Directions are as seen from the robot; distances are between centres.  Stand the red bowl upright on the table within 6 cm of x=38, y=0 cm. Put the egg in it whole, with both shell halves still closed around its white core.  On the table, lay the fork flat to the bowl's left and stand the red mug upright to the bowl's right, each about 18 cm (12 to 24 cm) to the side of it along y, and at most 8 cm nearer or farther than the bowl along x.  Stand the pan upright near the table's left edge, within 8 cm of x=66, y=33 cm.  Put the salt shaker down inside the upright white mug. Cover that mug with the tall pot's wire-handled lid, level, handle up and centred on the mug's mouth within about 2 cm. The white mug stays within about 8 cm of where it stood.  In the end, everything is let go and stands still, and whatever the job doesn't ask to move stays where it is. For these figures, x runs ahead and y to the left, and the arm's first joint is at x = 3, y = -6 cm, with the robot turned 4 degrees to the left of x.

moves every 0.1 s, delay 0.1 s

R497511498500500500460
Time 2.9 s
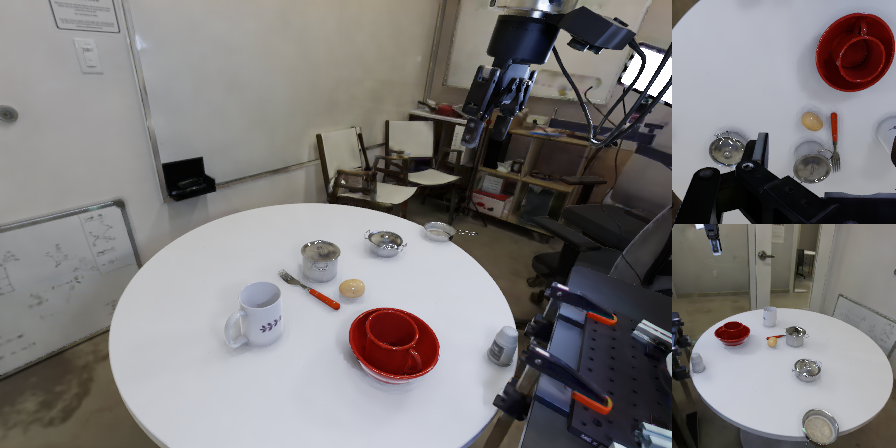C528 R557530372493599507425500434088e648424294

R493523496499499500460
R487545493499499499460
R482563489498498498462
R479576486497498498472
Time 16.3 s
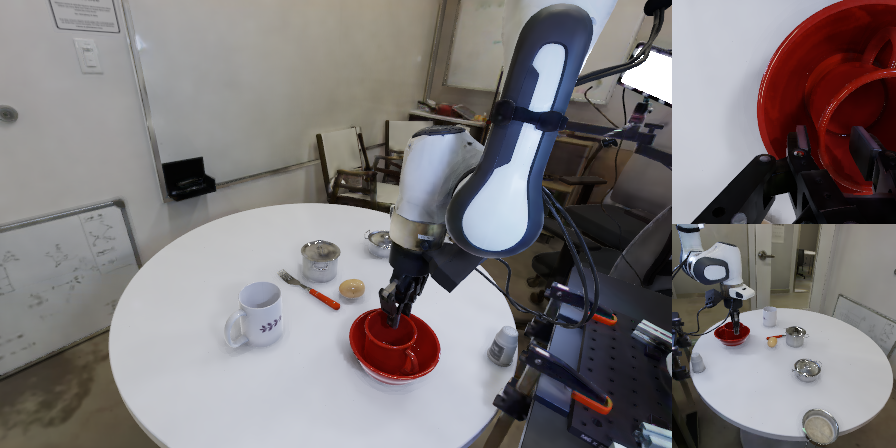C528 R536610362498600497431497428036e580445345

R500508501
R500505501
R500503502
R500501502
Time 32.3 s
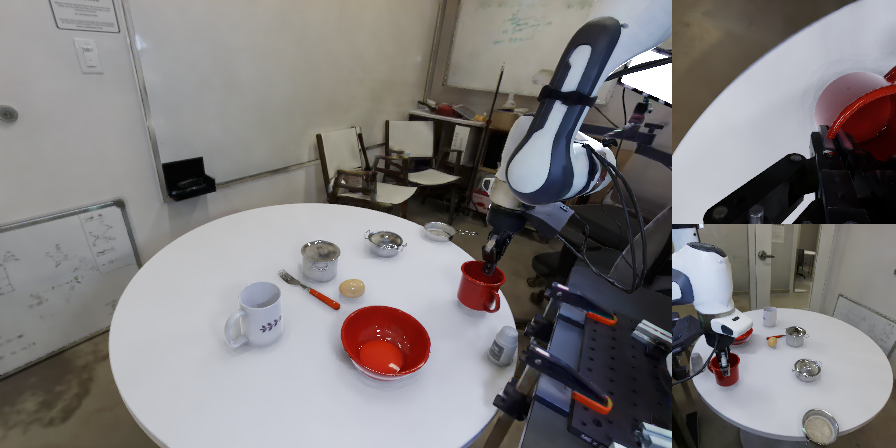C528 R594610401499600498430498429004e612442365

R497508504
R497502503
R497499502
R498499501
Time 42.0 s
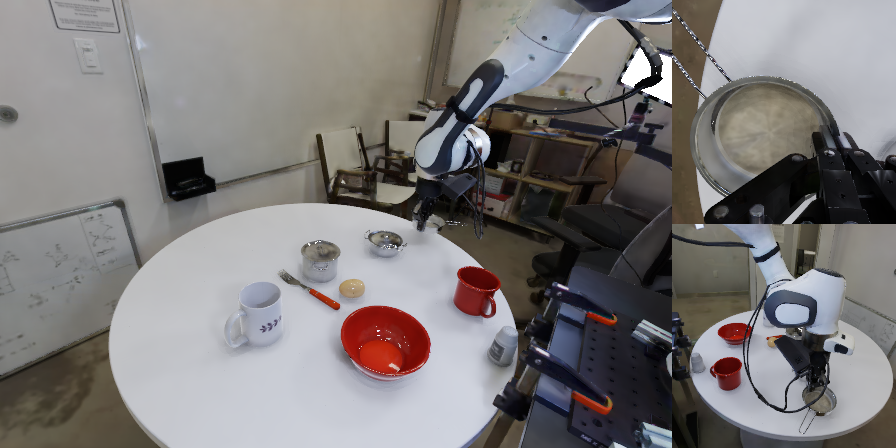C528 R568613462502600504436504423003e603469382

R459455433499486499498
R460460433499484499498
R461464434499483499498
R460468434499481499498
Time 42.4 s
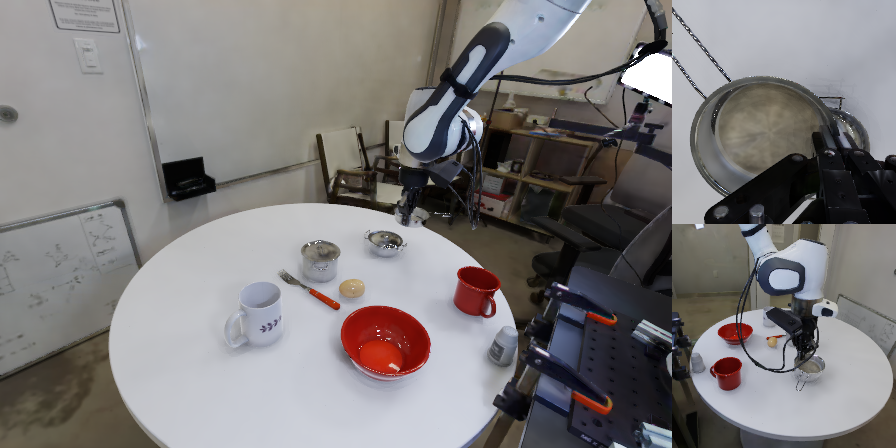C528 R552601445501600503449503414003e598456372

R460470435500479499498
R459473435500477499498
R459474436500476499498
R459476437500476499498
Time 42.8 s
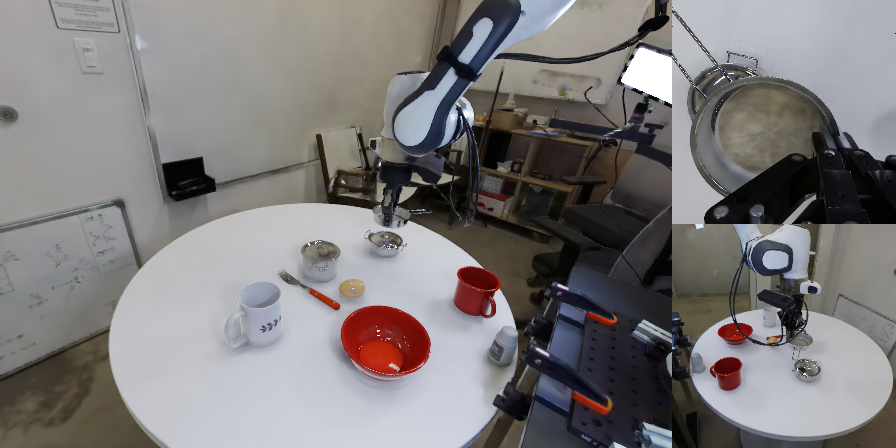C528 R536594427500600503468503405003e595449364

R459478438500475498498
R459480439500475498498
R459482439500474498498
R459484440501474497498
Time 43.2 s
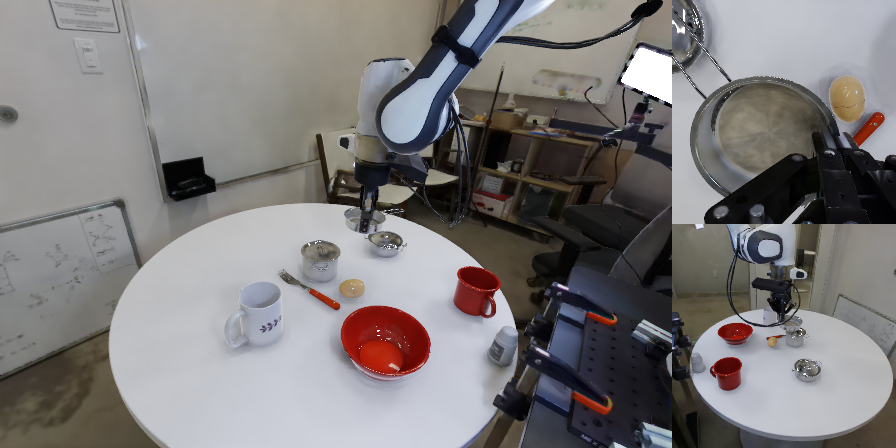C528 R519589409498600503493503400003e591445358

R459485441501474497498
R458486442501474497498
R456486444501474498498
R454488446501474498498
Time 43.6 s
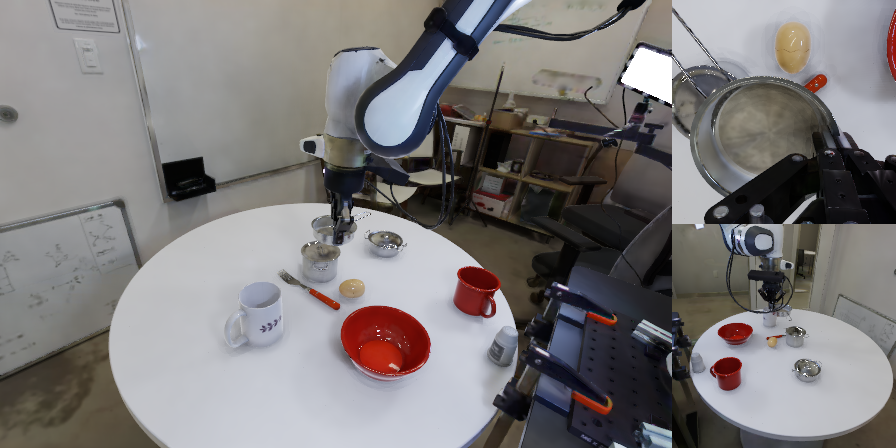C528 R502586387497600502522503403003e586445351

R452490448501474498498
R450494448501475498498
R447499448501475498498
R446506449501476498498
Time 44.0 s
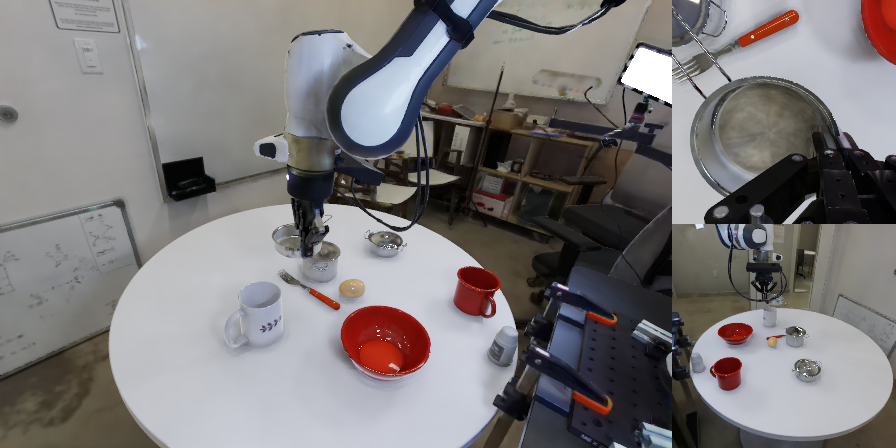C528 R490582371497600502544504410003e581445347

R445511449501477498498
R444517450500478498498
R443522451500479499498
R445532454500480499498
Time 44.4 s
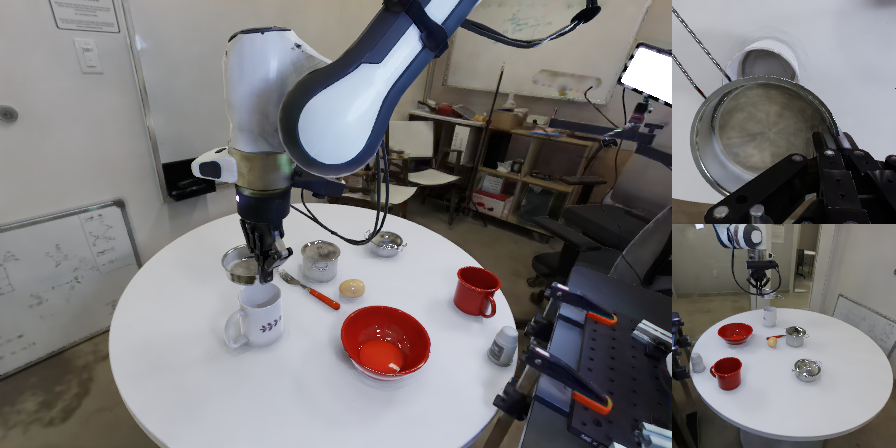C528 R474584353497600502564504424003e573452344

R446540457501481499498
R452553464501482499498
R456562470501483499498
R466571482501488499498
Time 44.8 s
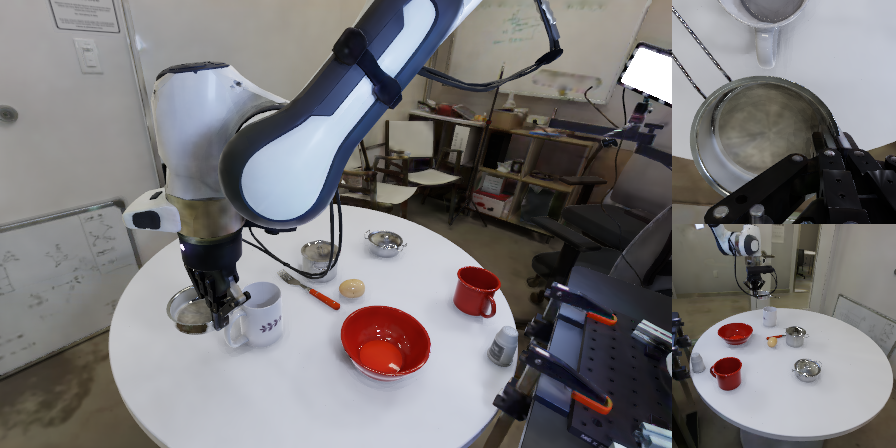C528 R459597335496600501580503440003e561467340

R473577492501493499498
R480568501501497499498
R484558506
R485540508
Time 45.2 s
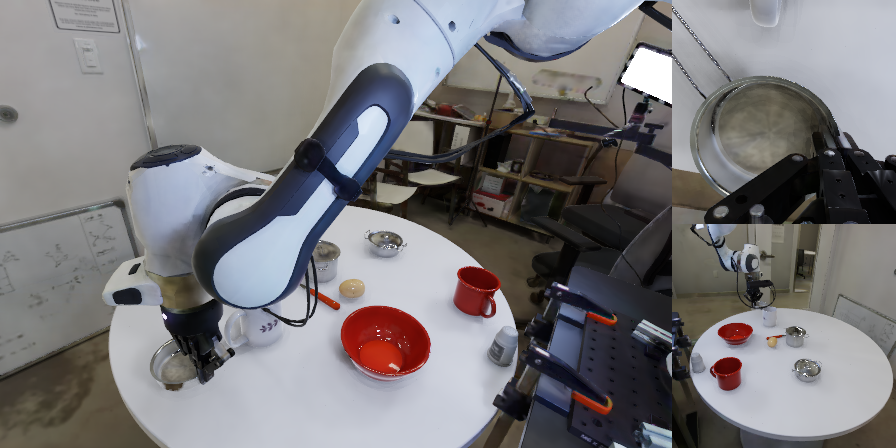C528 R456618332499600500584501445003e554483338

R486527508
R488514507502500502498
R489507506502500502498
R491503505
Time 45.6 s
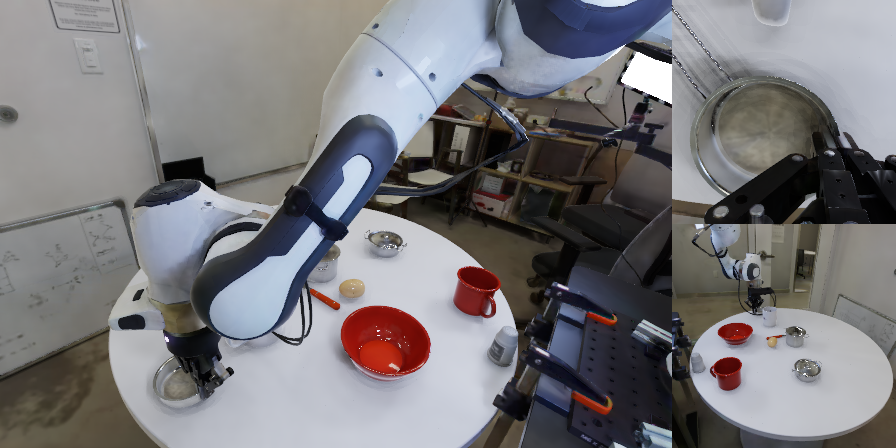C528 R455624332499600500584501445003e552491337

R493501505
R494502506
R495502506
R496503505
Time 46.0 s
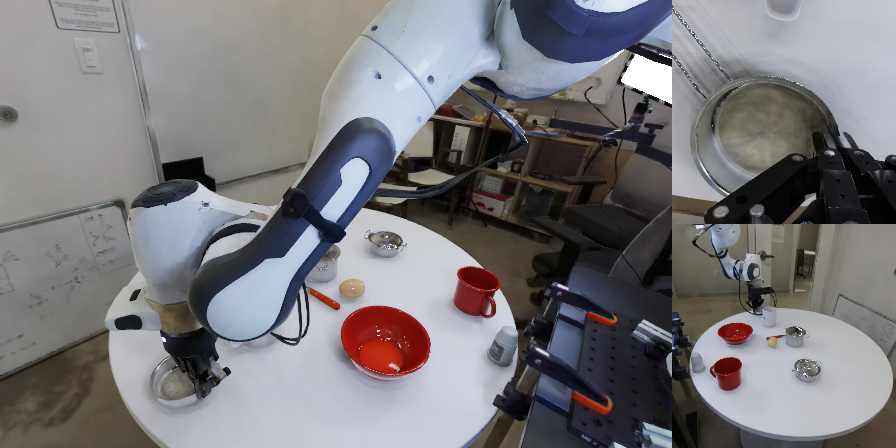C528 R453624333498600501584502446003e552492337

R498502503
R499502501
hold
hold
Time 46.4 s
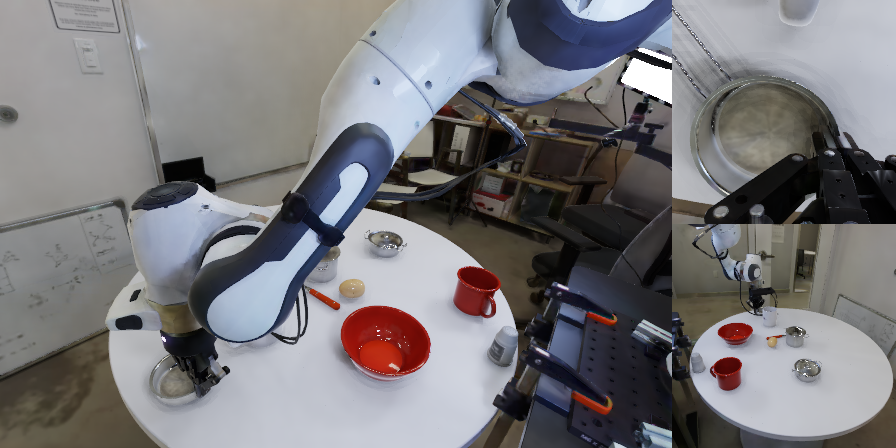C528 R453625334498600502584503446003e552493337

hold
hold
hold
R501499499500501500534
R501499499500501500534
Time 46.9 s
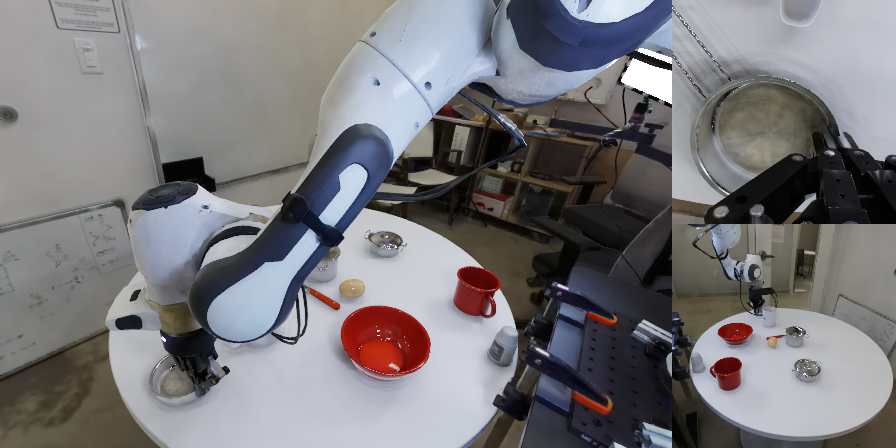C528 R453625334498600502584503446007e552493337

R501498499500501500530
R501498499500500500520
R501488499500500500511
R501478499
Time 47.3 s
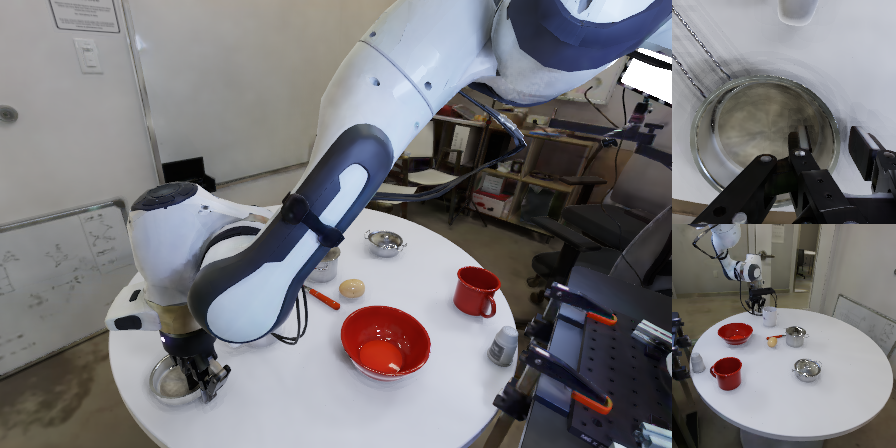C528 R453625334497600502584503445036e552492337

R504459500
R508444500
R522431506498503496500
R536424513495506492500
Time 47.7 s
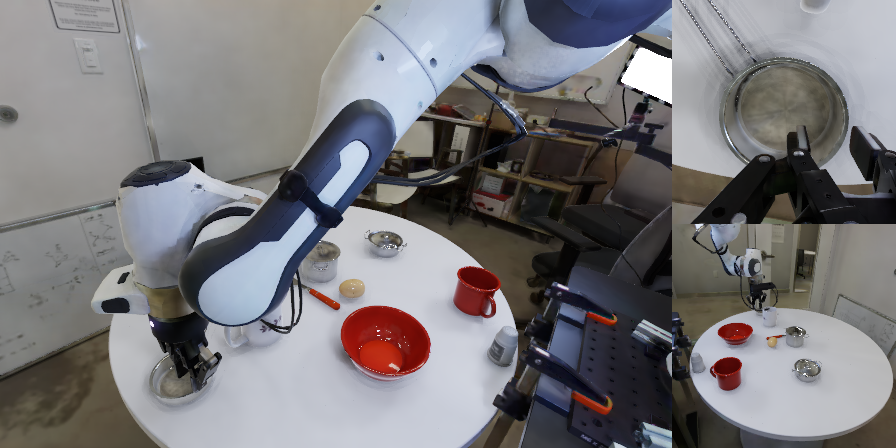C528 R449616334495600503583506445036e553487337

R555431525493509488500
R568440533491510486500
R578459539489510486500
R583474540488510486500
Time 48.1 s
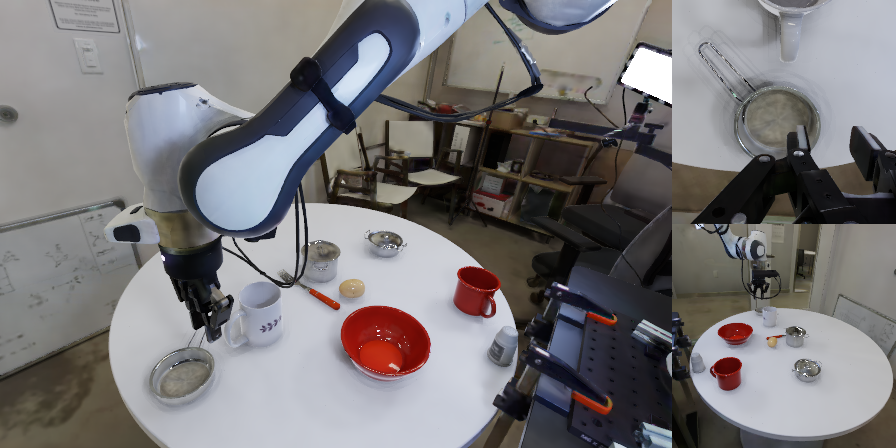C528 R458597342502600498577497436036e559472343

R584488540487510486500
R583496539486510486500
R579500537485510487500
R575501535485510489500
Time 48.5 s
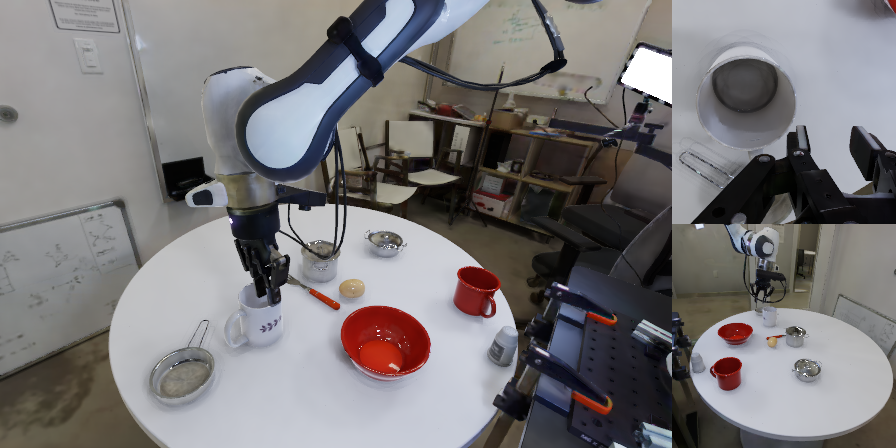C528 R480595358514598487566481427036e569464352

R573501535485510490500
R571501535485509491500
R569505532485508493500
R566509529486507494500
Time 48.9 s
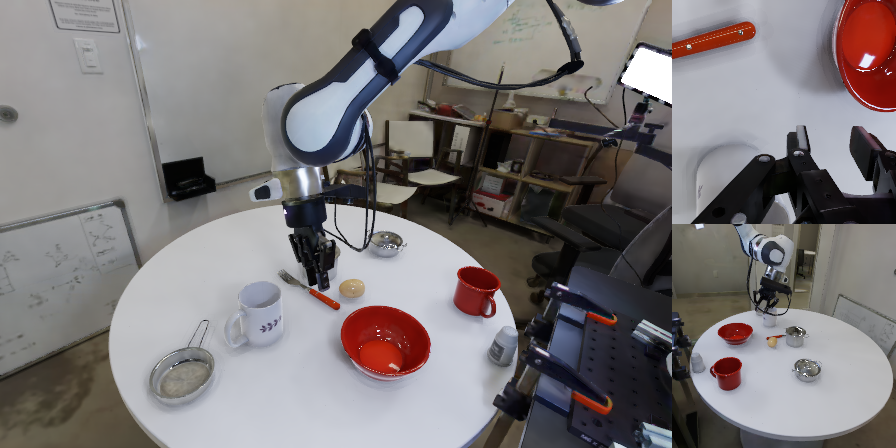C528 R500599372522594473553466422036e577463361

R551514513489505496500
R536519498491502498500
R519514487493500499500
R507508485495499501500
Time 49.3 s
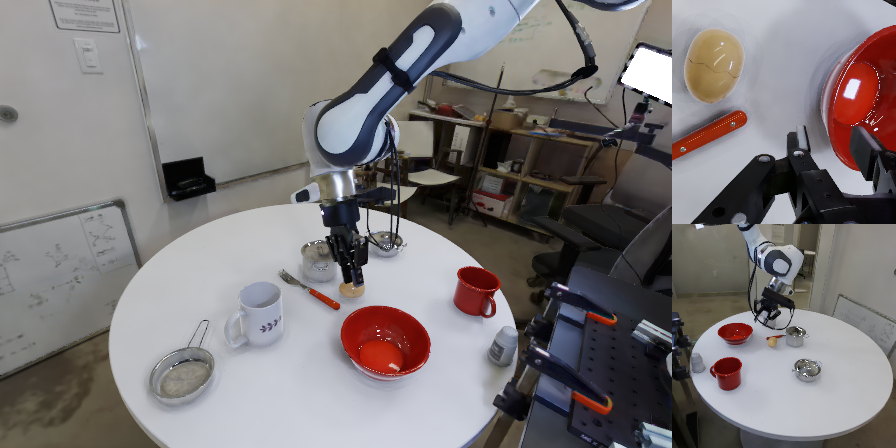C528 R516604380525590464545457422036e582464368

R501502489496498502500
R499498492497499503500
R498497493497499503500
R498497493497499503500
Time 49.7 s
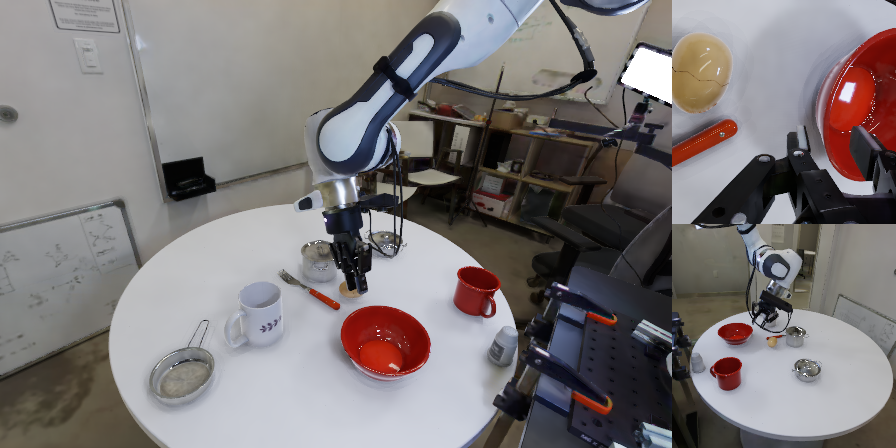C528 R517606378525589463544455422036e582465368

R500497494497498502500
R501497496
R501497498
R501497499
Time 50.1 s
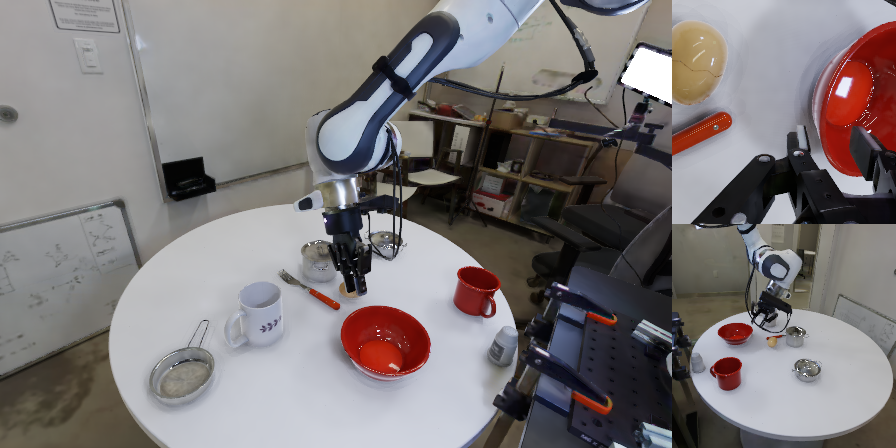C528 R517606376524589461546454424036e582465368

R501497500
R501497500
R501498500
hold
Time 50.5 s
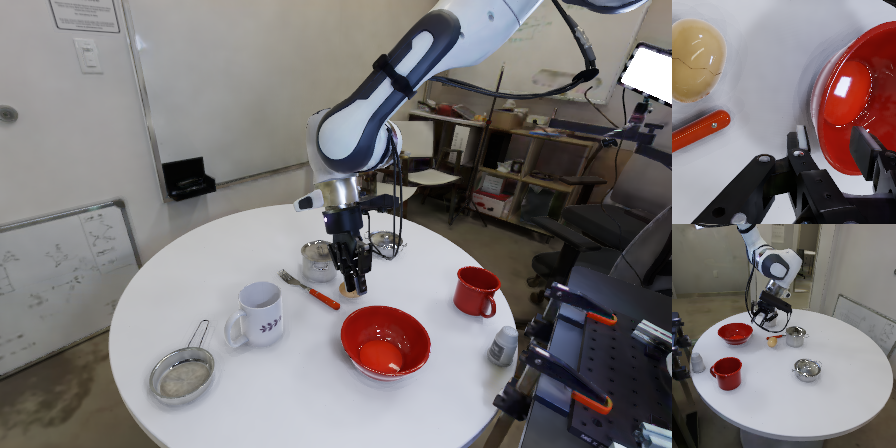C528 R517605376524589461547454424036e582465368

hold
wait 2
R503511496
R506520492
R505521492
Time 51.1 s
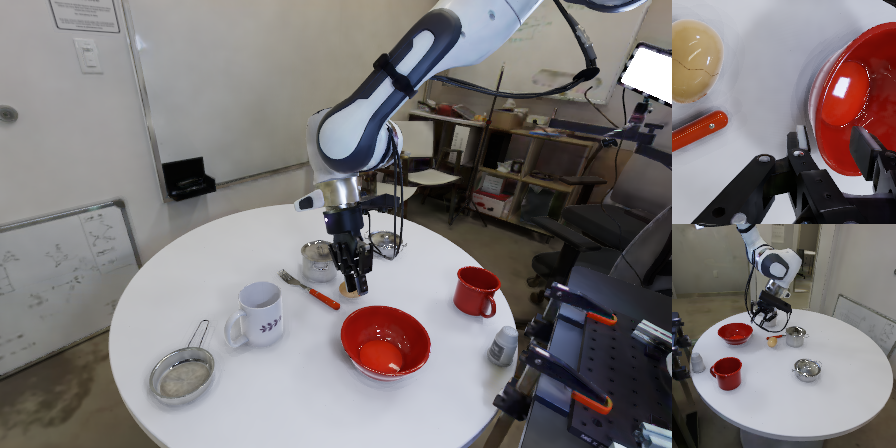C528 R517605375524589461547454424036e582465368

R505525493
R504526495
R503526496
R502524497
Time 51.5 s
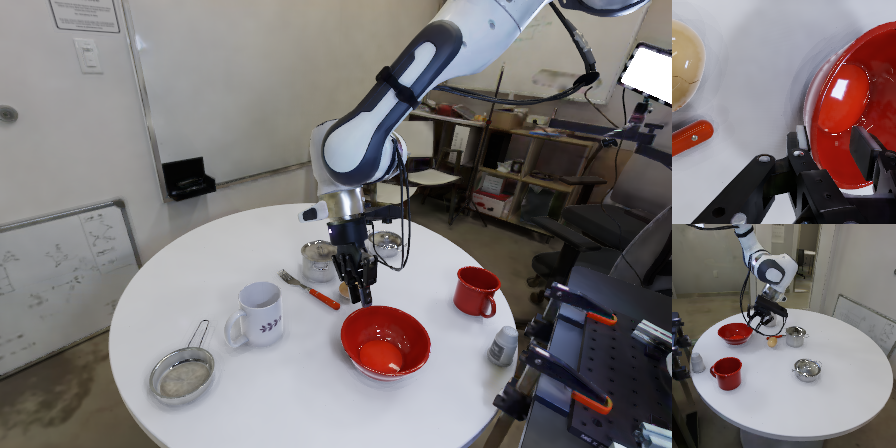C528 R520611372524588460547453425036e582466368

R501522498
R500520500
R500518500
R500518501
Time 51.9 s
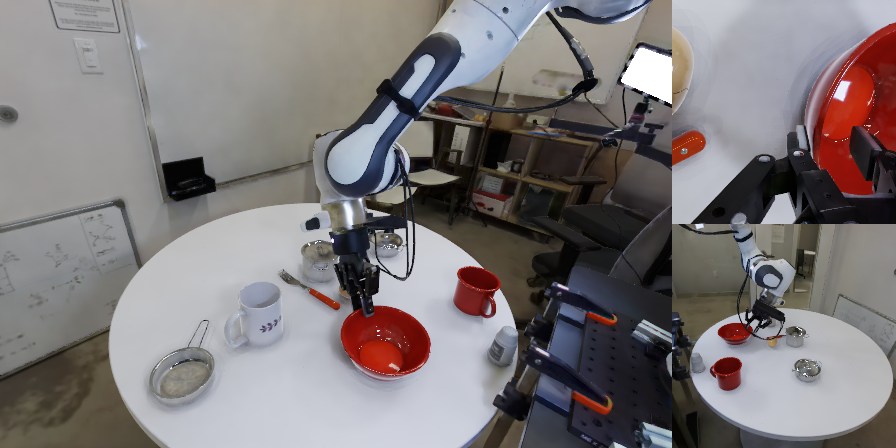C528 R520614370523588459546453425036e582468369

R500518501
R500516501
R500514502
R499512503503500499500
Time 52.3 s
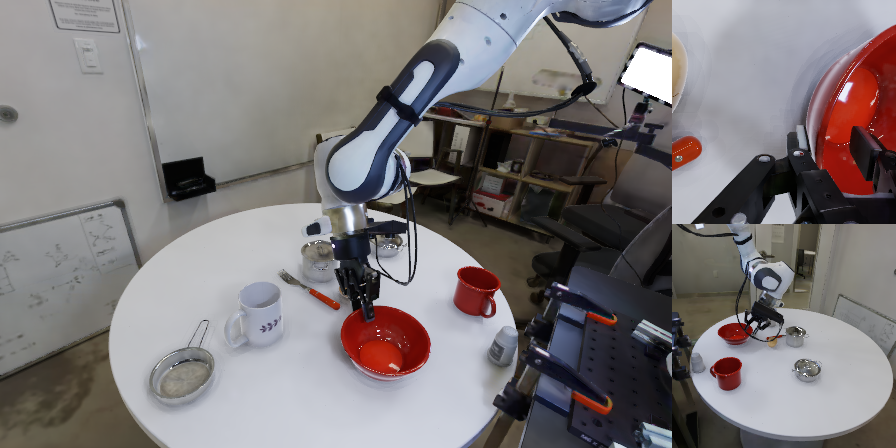C528 R521616369523588459546453425036e581469369

R499511504503500499500
R499510504503500499500
R498509503
R498507503
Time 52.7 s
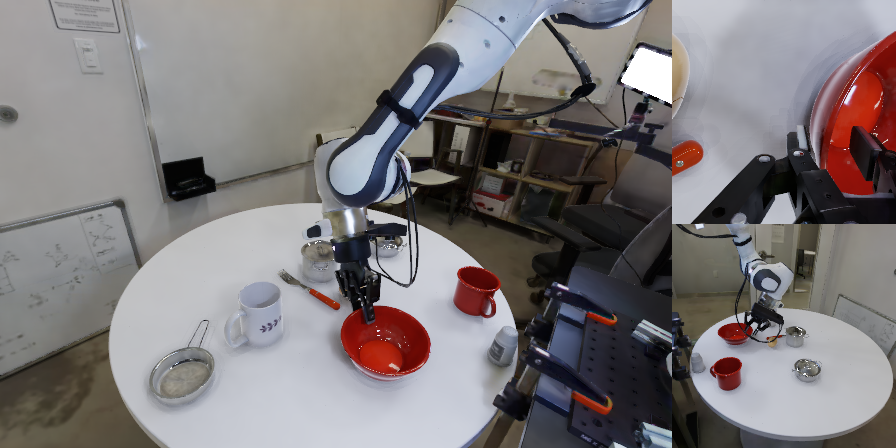C528 R521617370523589460547454425036e581469369

R497504503
R497501503
R497500503
R499499501
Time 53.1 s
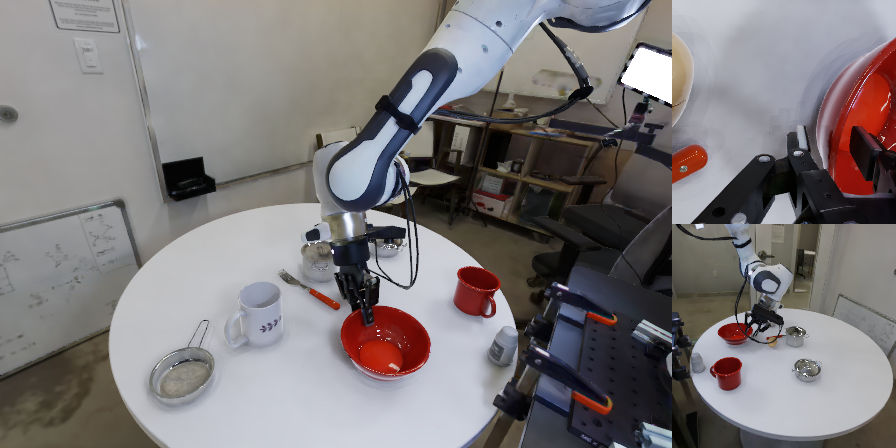C528 R521619370524589461546455424036e580471369

R500499500
hold
hold
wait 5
R501499499500499500464
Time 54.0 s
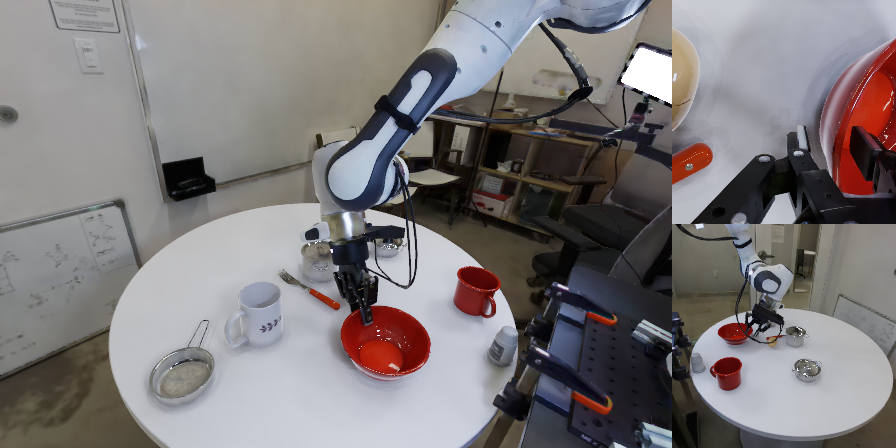C528 R520619370524589461546455423036e580471369

R501499499500499500464
R501499499500499500468
R501499500500500500478
R501499500500500500488
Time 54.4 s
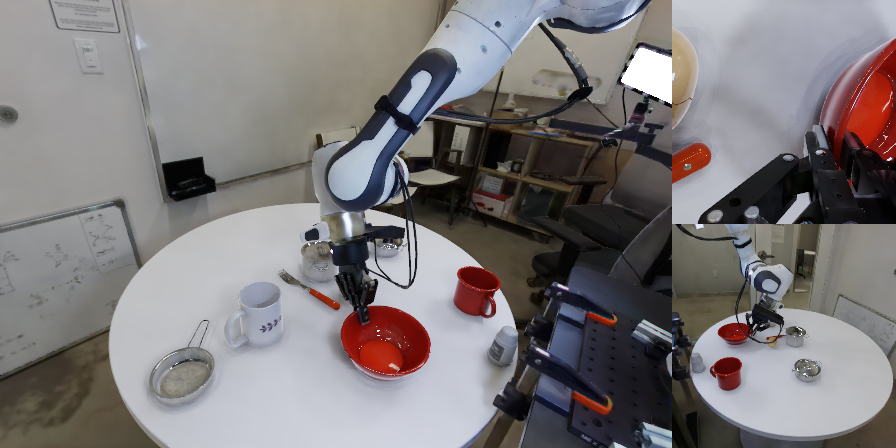C528 R521619370524589461546455424008e580471369

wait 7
R500494500
R500489501
R512482503
R524476505
R543476507
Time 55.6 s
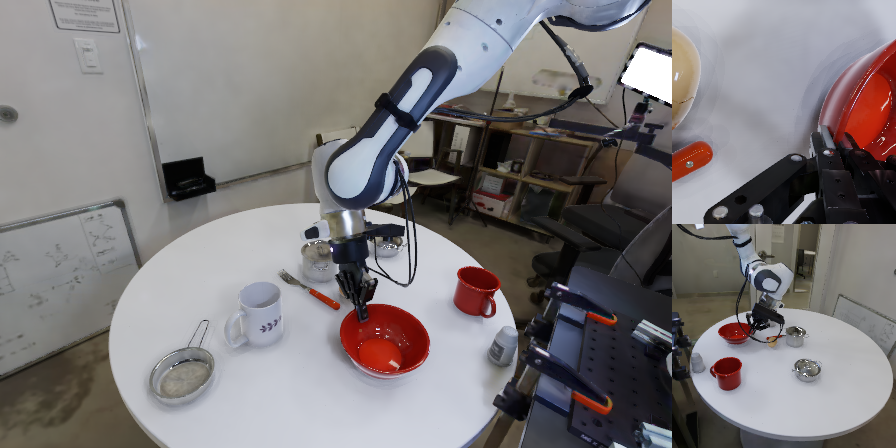C528 R521618371524589462546455423004e581469369

R558478508
R565486509
R567493509
R552503505500498503497
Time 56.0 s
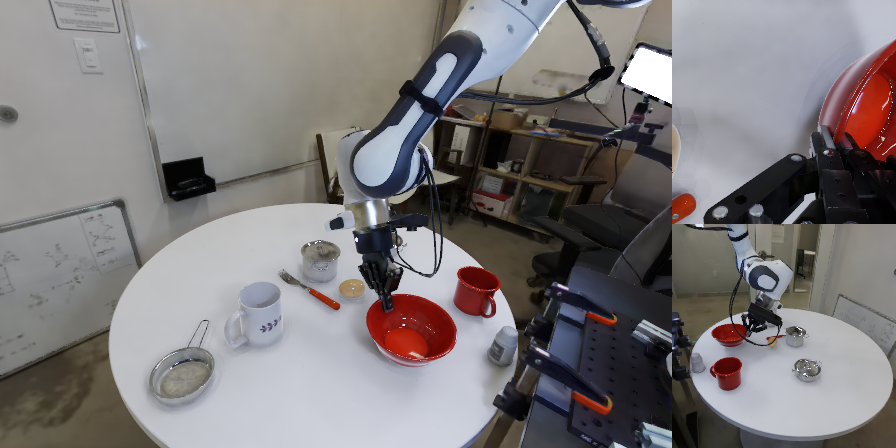C528 R535614374525589461544454423004e587463370

R537510501500498503497
R519512498500498503497
R507512497500497503497
R501508497500497503497
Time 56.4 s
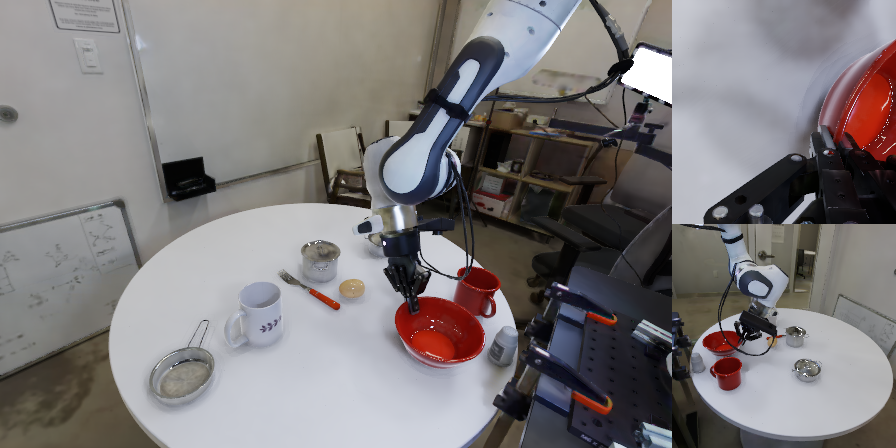C528 R547617375525589461544454423004e592461372

R499506498500498503497
R498504499500498502497
R499503499500498502497
R499503500500498502497
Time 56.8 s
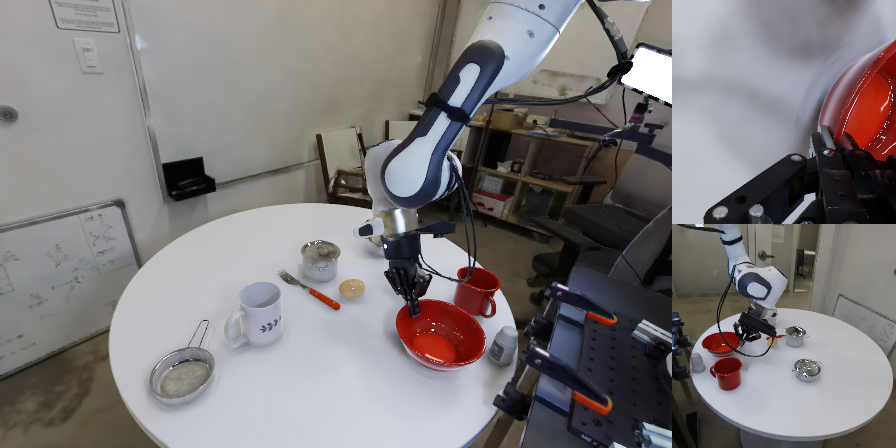C528 R547618375525589461544454423004e591461372

R499503500500498502497
R499502499
R499502499
hold
hold
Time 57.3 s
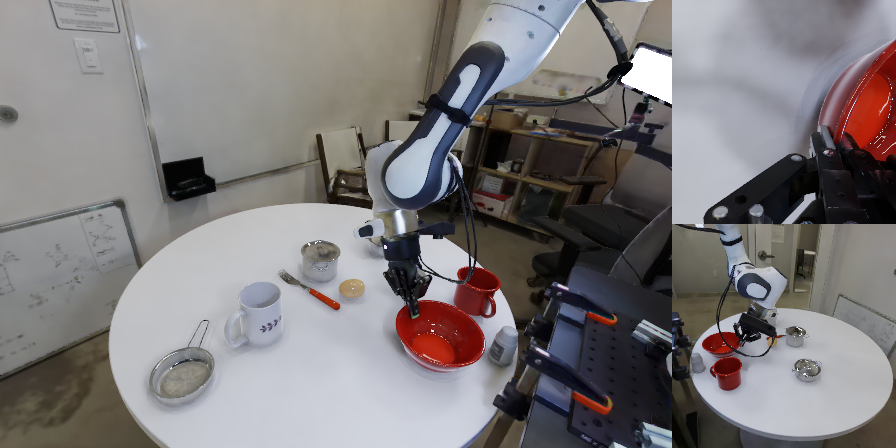C528 R547618375524589461546454424004e591461372

hold
hold
hold
R500499500500500500540
R500499500500500500540
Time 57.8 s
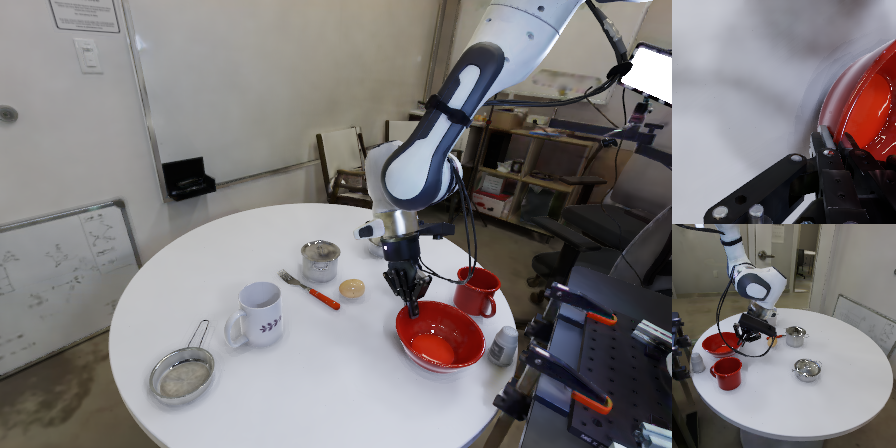C528 R547618375524589461546455424005e591461372

R500499500500500500540
R500499500500500500540
R498490504500500500540
R495481508500500500532
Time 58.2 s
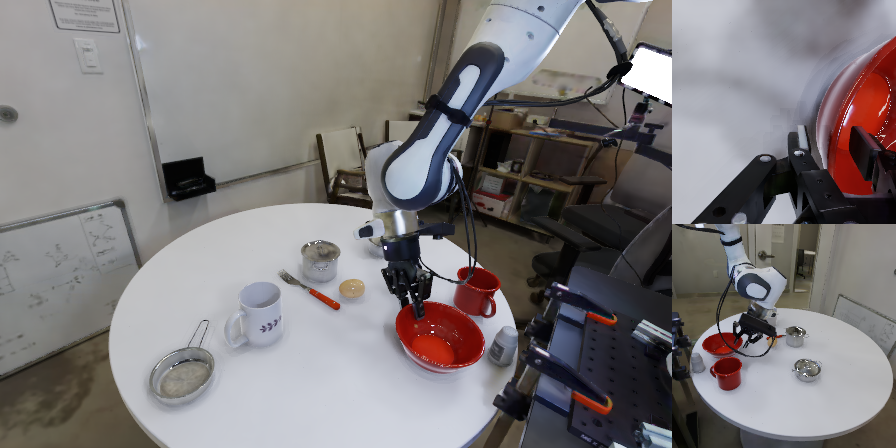C528 R547618375524589461546455424040e591461372

R488466516503504502523
R482453523506507504514
R474453526509512505500
R471457527512515506500
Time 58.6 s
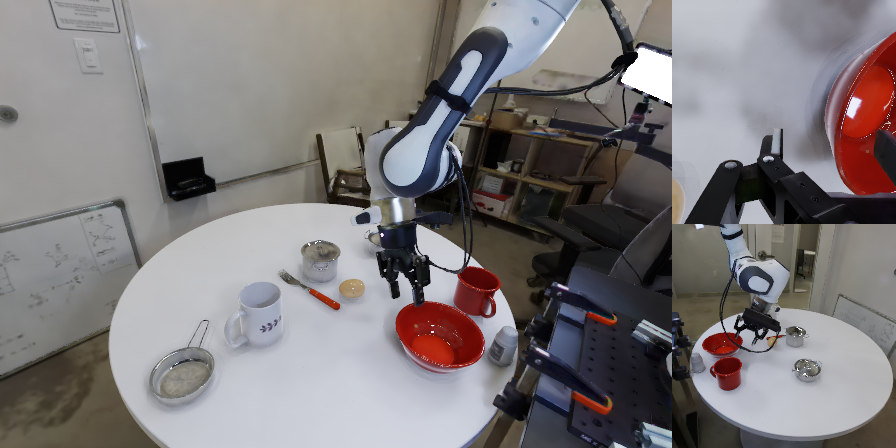C528 R542610382519592466545461420068e593456369

R469471524514518507500
R468484521515519507500
R467495518516520506500
R466502518517520505500
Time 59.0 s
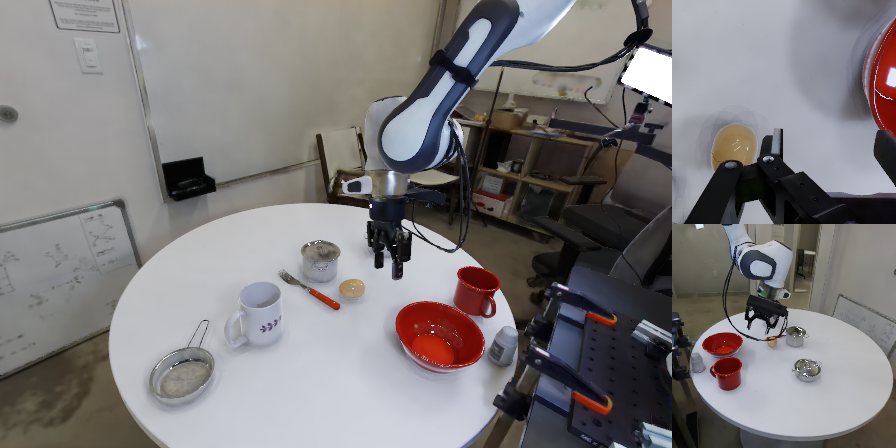C528 R532604390508597477536476410068e593451365

R465506520517520503500
R464508522516519502500
R469513519513515501500
R474519518510512501500
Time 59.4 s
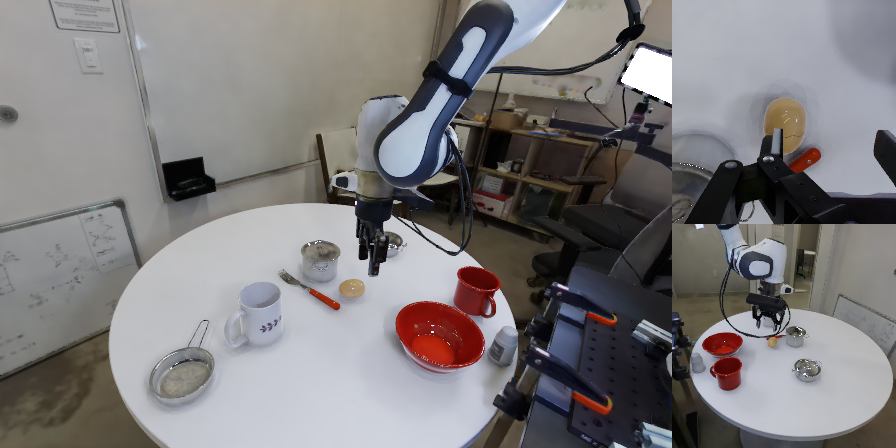C528 R521604396500600495519495402068e586452361

R483519514506508500500
R490516511503506500500
R495511508501504500500
R496507507501503499500
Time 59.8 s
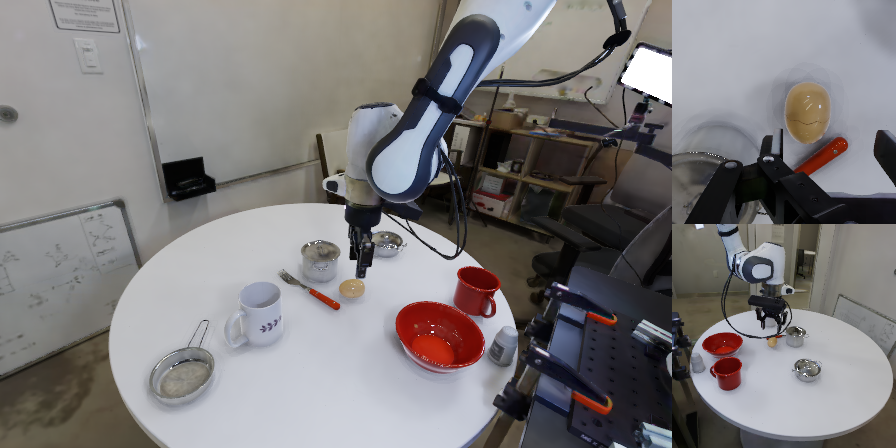C528 R518607398500600499515499401068e582455359

R497505506501503499500
R497505504500503499500
R498505503
R499505501
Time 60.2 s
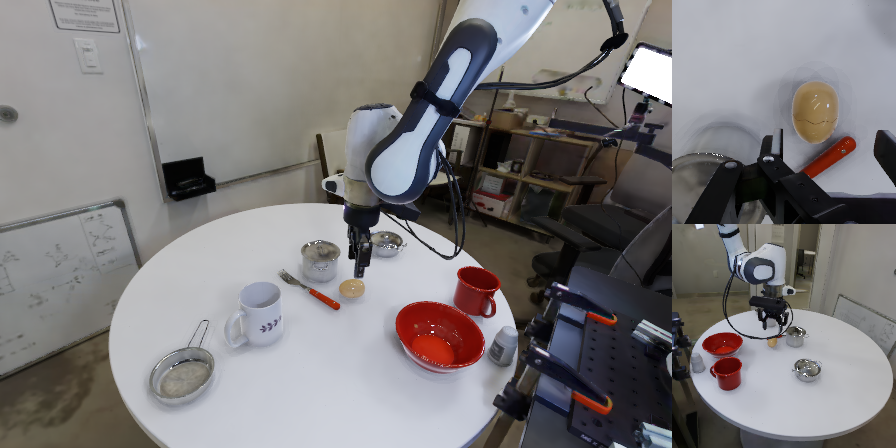C528 R517608400499600500513500401068e581456360

R500503500
hold
R502499499
R502498499
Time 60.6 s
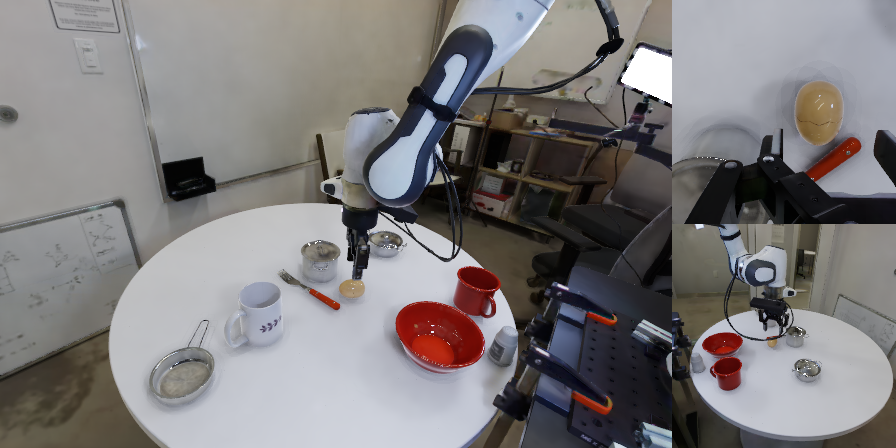C528 R517610400500600500512500401068e581457360

R501498499
R501498499
R501498499
R501498499
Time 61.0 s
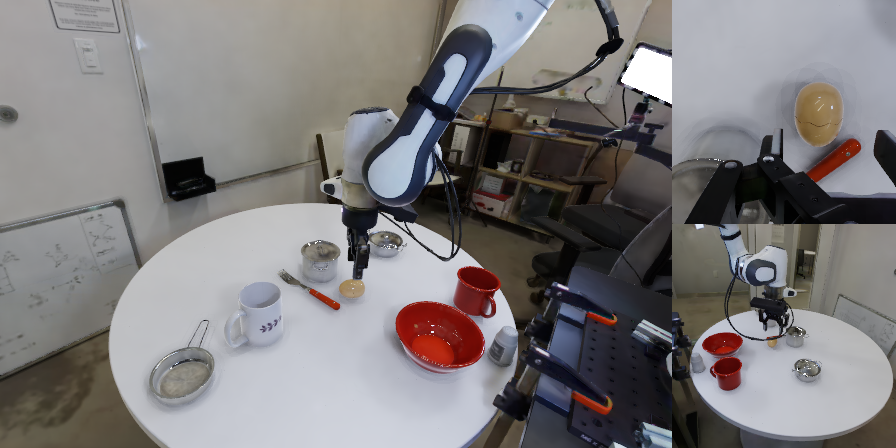C528 R517610400501600500512500401068e581457360

R501498499
R501498499
R501498499
R501498499
R501498499
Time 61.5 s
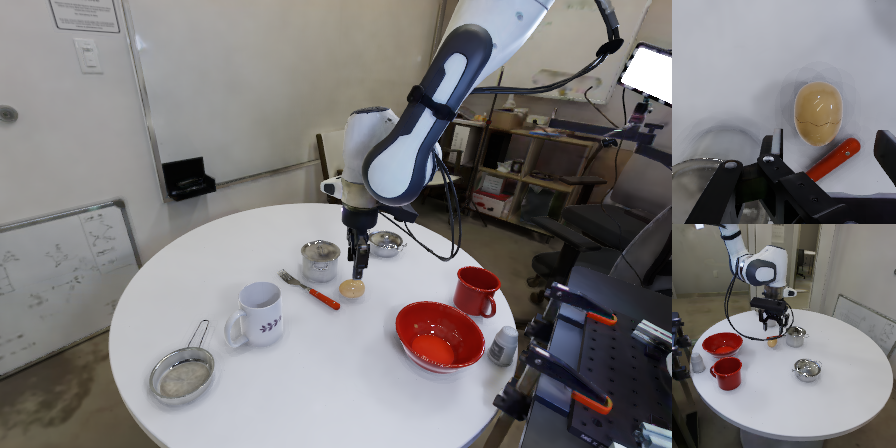C528 R517609400500600499511499401068e581457361

R501498499
R501498499
R501499499
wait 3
R502513499500498500500
R501523499
R501525500
R498530502501497501500
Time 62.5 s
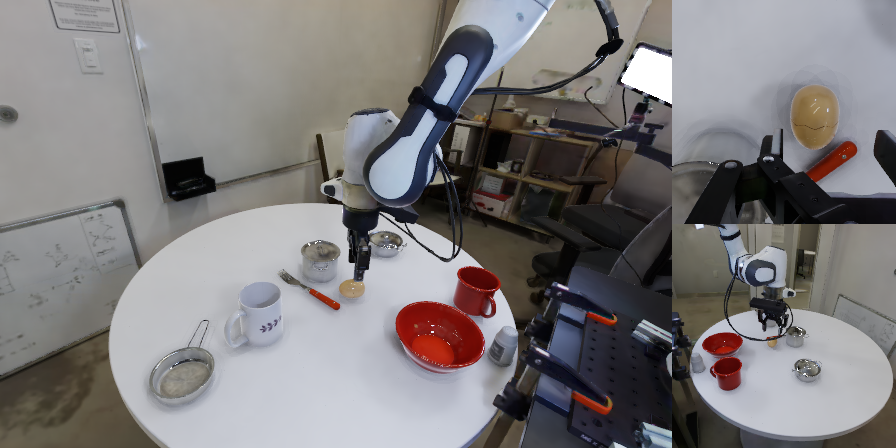C528 R518611399501600499512499401068e581458361

R496531505501497502500
R493530508502497502500
R492528509502497503500
R491526510502497503500
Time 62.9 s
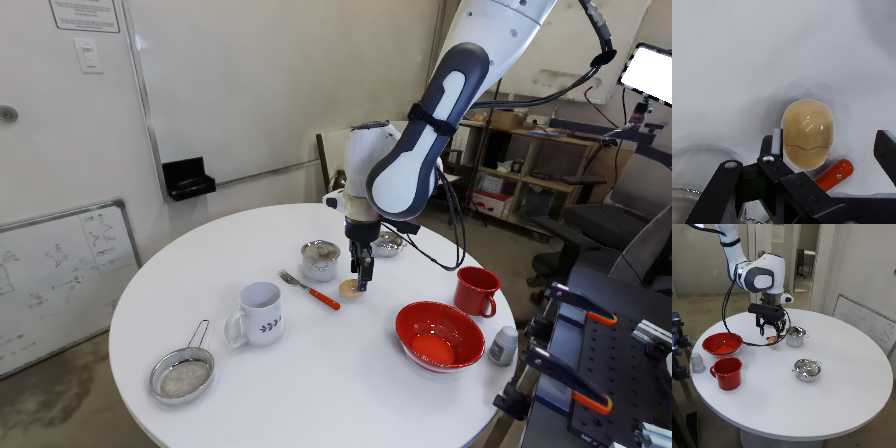C528 R519617397502600498514498401068e579461363

R490520509502497503500
R491519509502497502500
R491518509502497502500
R491519509502498502500
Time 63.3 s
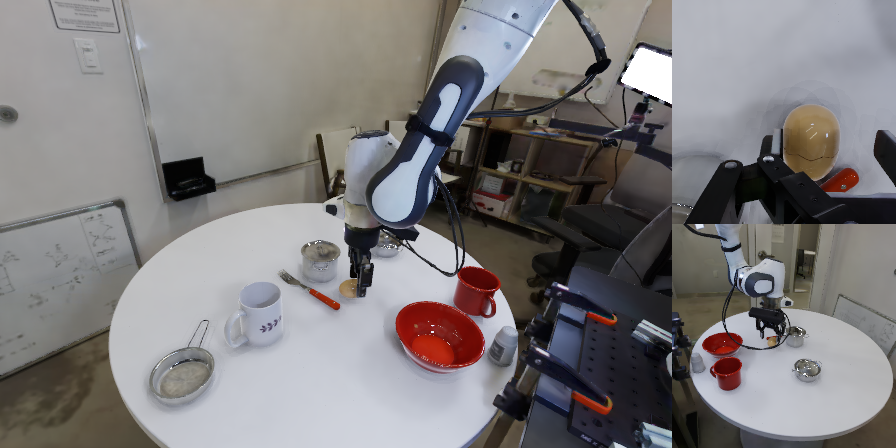C528 R519620397502600498516498401068e578464364

R492520509502498502500
R492519509502498502500
R492517509502498502500
R491514508503498502500
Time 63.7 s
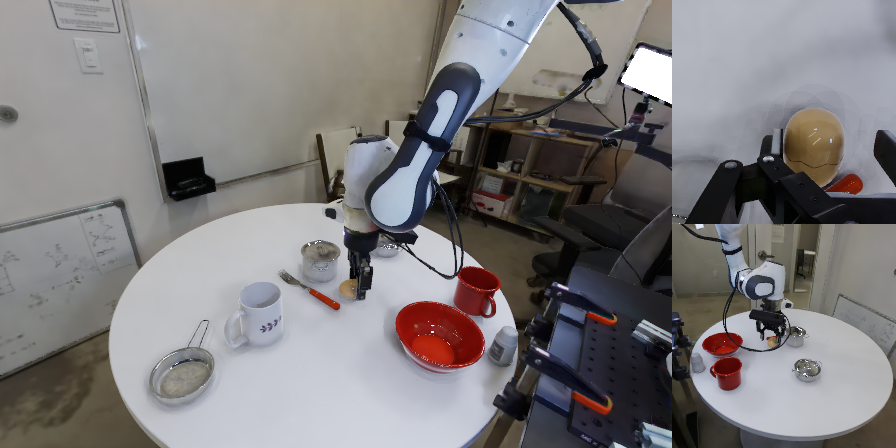C528 R519622398502600498516497401068e578466364

R491512508503498503500
R492511508503498503500
R493511507502498502500
R493511507502498502500
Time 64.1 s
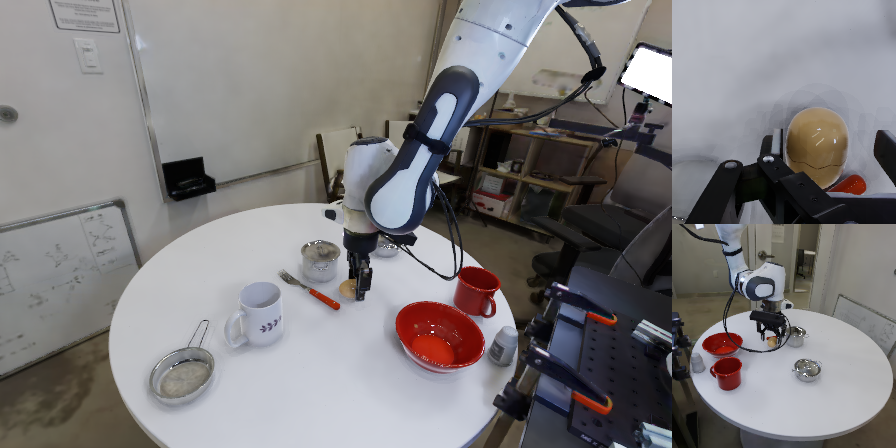C528 R519623398501600498517498401068e577467365

R494510506
R495508504
R496504502
R498501501
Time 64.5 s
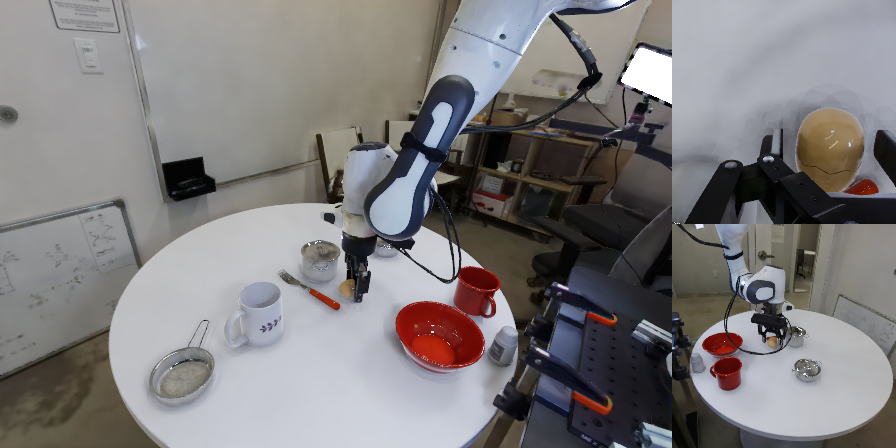C528 R518626399500600500518500402068e576469365

hold
R501498500
R502498499
R502498499
